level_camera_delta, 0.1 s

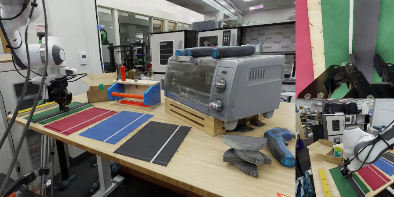R -438 291 898, 0 100 0, -84 -1 55, 33. Camera 305, -1 28 96, 100 5 0

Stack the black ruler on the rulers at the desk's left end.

R499486491499501500467
